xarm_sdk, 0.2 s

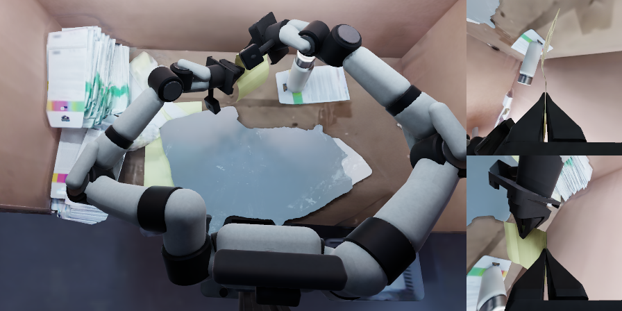R 550 53 271, 23 64 -73, 60 50 63, 1. L 525 71 199, 52 -65 -55, 63 73 -27, 1. Base. Camera 100 54 903, 25 4 -97, 5 -100 -3
right.set_servo_cartesian([550.1, 53.3, 271.3, 139.5, -15.4, 143.0])
right.set_gripper_position(6)
left.set_servo_cartesian([524.6, 71.2, 199.3, -153.7, 51.8, 160.6])
left.set_gripper_position(10)
base.move(0.0, 0.0, 0.0)

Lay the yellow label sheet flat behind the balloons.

right.set_servo_cartesian([550.1, 53.3, 271.3, 139.6, -15.4, 142.9])
right.set_gripper_position(385)
left.set_servo_cartesian([525.4, 71.7, 200.7, -153.8, 51.9, 160.6])
left.set_gripper_position(0)
